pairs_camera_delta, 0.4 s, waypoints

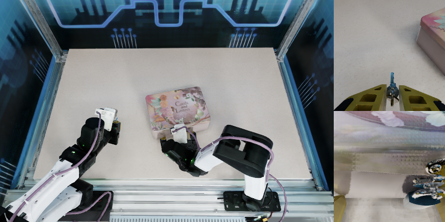R 43 110 1035, -15 -43 89, 98 -20 6, 92. L -203 46 940, 23 -42 88, 96 23 -14, 13. Camera 967, -1 -50 -86

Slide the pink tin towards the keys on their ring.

R: position x=-23 y=-31 z=+2 rotation rx=+7.7 ry=-1.0 rz=+4.8 grip=+1 | L: position x=+0 y=+0 z=+0 rotation rx=+0.1 ry=+0.0 rz=+0.0 grip=-13
